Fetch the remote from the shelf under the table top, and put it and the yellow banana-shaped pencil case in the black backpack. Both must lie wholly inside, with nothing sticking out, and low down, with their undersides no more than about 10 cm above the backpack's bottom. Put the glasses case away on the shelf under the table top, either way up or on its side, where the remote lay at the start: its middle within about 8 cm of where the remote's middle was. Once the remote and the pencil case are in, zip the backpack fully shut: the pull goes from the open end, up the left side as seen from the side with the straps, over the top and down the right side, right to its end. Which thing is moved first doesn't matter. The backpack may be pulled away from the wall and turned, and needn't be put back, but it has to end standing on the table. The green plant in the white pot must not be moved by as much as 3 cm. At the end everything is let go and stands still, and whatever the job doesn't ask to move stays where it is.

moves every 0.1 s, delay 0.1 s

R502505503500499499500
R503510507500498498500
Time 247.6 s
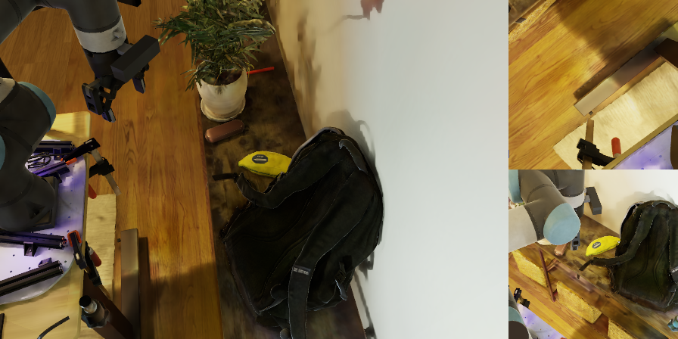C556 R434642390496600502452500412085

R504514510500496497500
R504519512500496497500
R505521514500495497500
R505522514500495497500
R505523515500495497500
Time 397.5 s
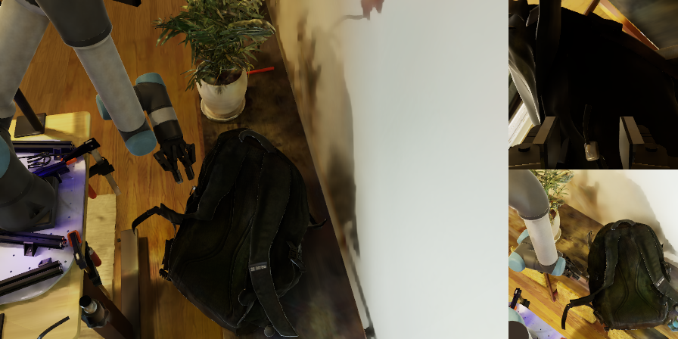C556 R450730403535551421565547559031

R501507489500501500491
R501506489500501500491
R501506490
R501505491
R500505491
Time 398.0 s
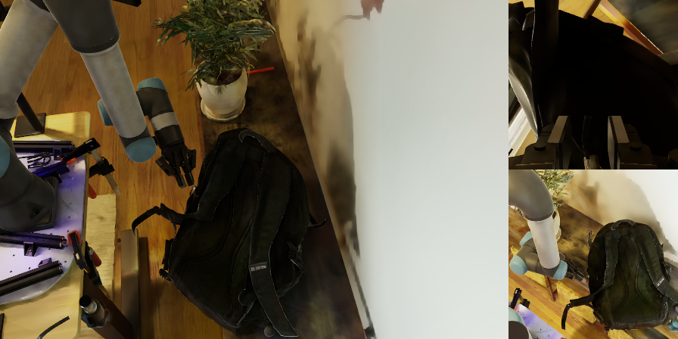C556 R451732400535551421566547559021

R500504492
R500504492
R500503493
R500503494
R499503494
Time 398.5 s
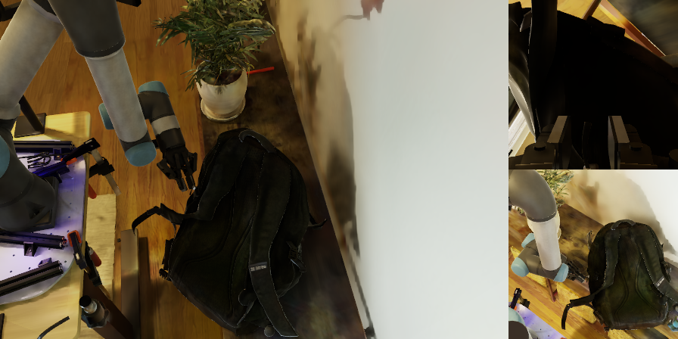C556 R451733398535551421566547559021

R499503494
R499503494
R499502495
R499502495
R499502495
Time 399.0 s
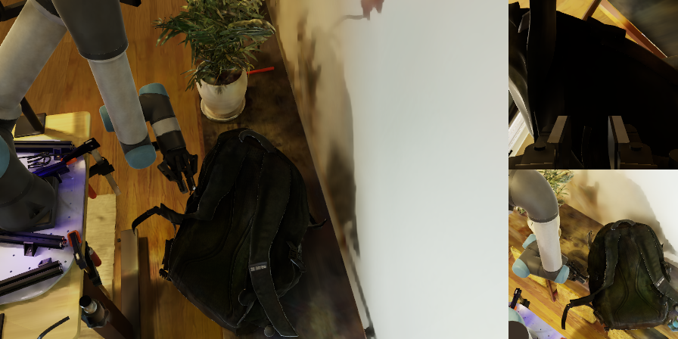C556 R452734397535551421566547559021

R499502495
R499502495
R499503494
R499502495
R499502495
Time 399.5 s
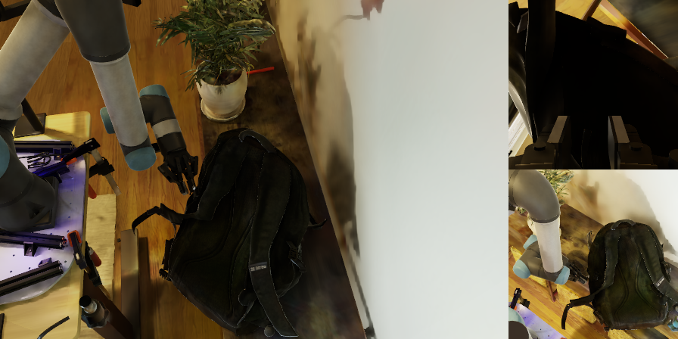C556 R452735396535551421566547559021

R499501496
R499501497
R498500498
R498500498
R498500498
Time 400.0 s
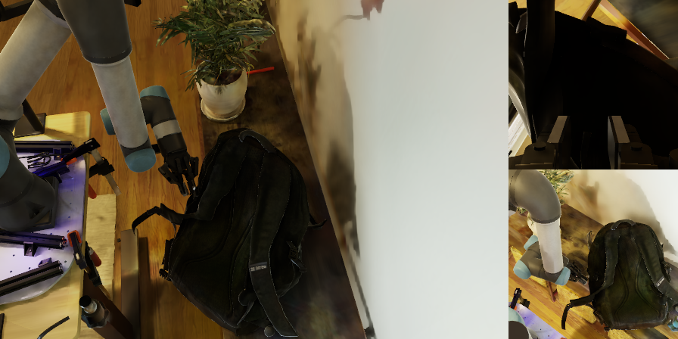C556 R452735396535551421566547559021

R498500498
hold
hold
hold
hold
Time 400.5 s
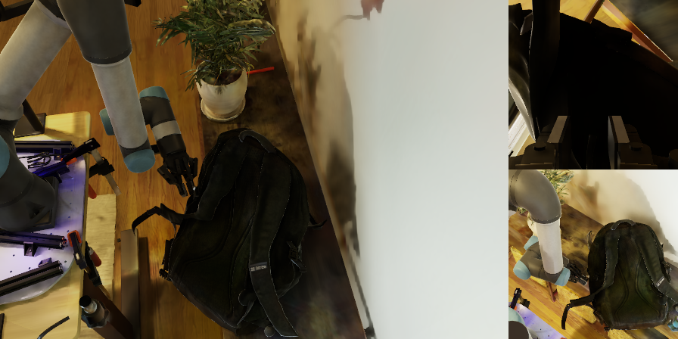C556 R452735395534551421566547559021

hold
R501500501500499500479
R501500501500499500479
R501500501500499500479
hold
R500500500500500500491
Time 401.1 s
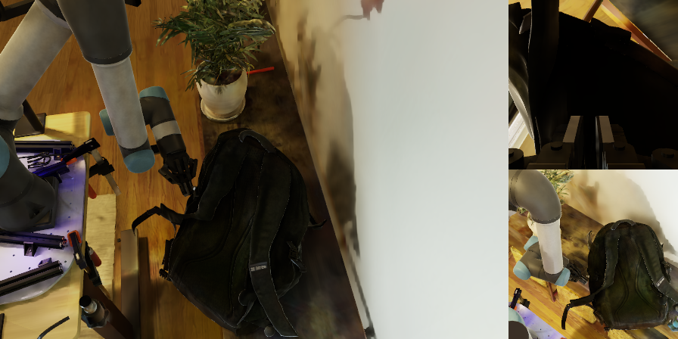C556 R452735395535551421565547559007

R500501500500500500494
R500501500500500500494
R500501500500500501494
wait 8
R500495503502499505494
R501490506503497511494
R502486508504495515494
R503482509505494519494
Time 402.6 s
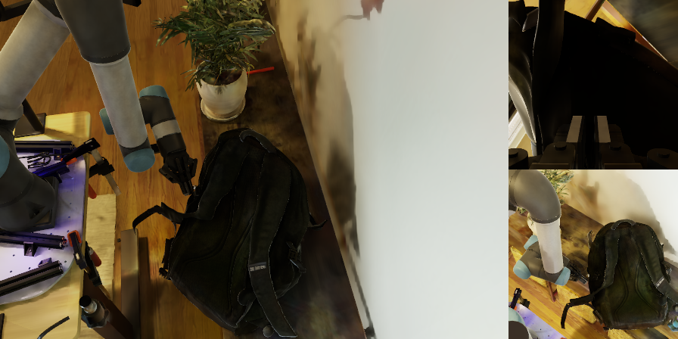C556 R452734396534552422563550560006

R503480509506493521494
R503480509506493520494
R503479509506493521494
R503478509506492521494
R503479508506493520494
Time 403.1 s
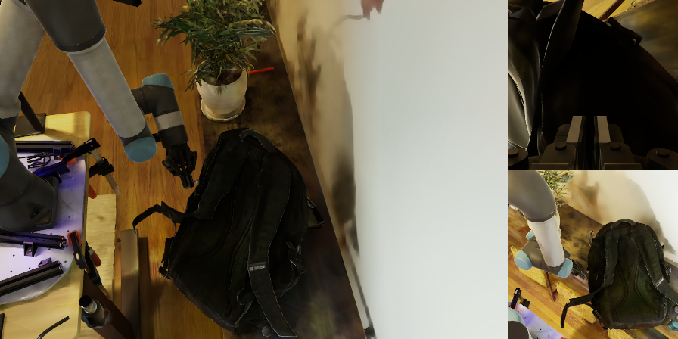C556 R453729398527563427547558567005

R505478508507492520494
R505477509507492521494
R506478508507493519494
R506478508507493520494
R507477509507493520494
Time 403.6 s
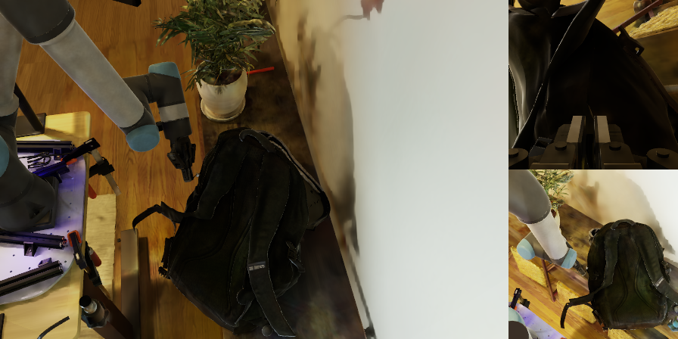C556 R453723401516573434526562574005

R507477509506494520494
R508476509507494520494
R508475508507494520494
R508474508507494520494
R509474508507494518494
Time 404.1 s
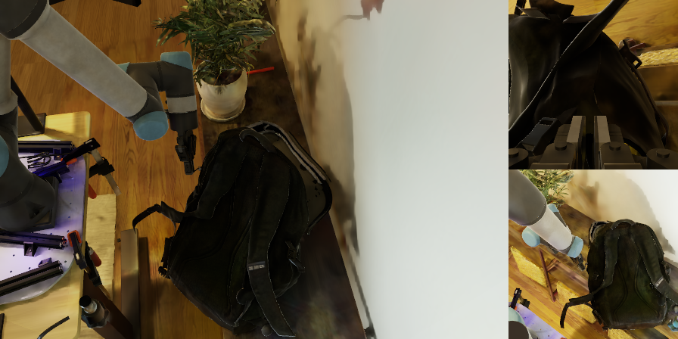C556 R455717403504579439507560579005

R510474508507495517494
R510474507506496516494
R511473507506496515494
R510477506505497512494
R510477506507498510494
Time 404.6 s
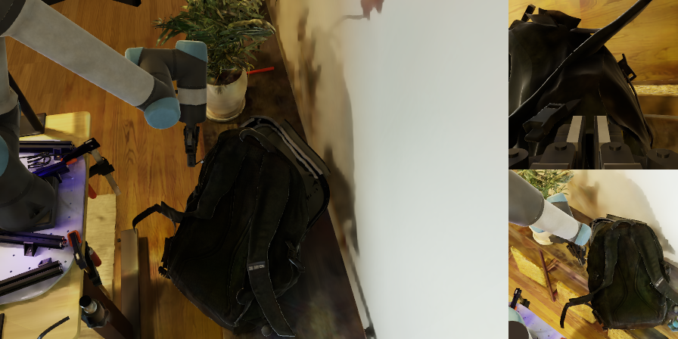C556 R457711405492583444492555583005

R511477506509500508494
R512476506511501508494
R513475506512502508494
R512477506511502507494
R513477506512503506494
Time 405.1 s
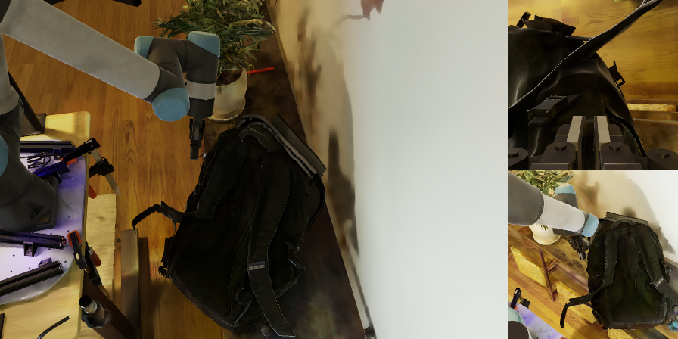C556 R459706406484586451487547587005

R513477505513504505494
R514476505514505505494
R514476505514506505494
R515476505516510504494
R515476506518513502494
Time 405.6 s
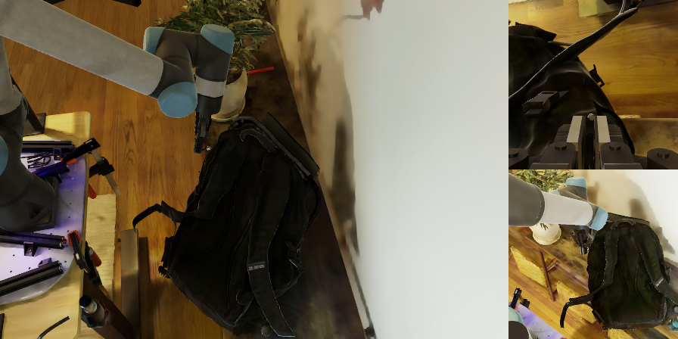C556 R462700408476590464488534593005

R514479505517513501494
R514478505518516500494
R515478505519518499494
R513481504516515499494
R515480504517517499494
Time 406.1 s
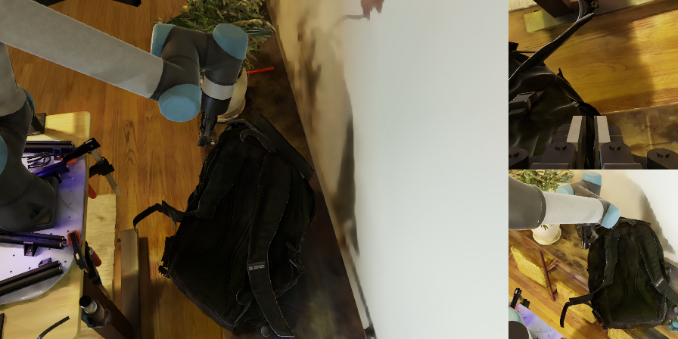C556 R465695410470594485501517599005

R516479504518518499494
R514482503515515499494
R515481504515519498494
R516481504514522498494
R516481504513526497494
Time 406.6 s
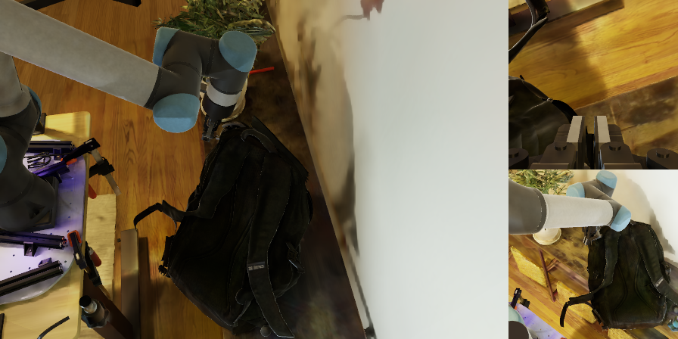C556 R469691411470595508520498598005

R517481504512529497494
R517482504512531497494
R517483504511532497494
R517484503511533497494
R517484502511533497494
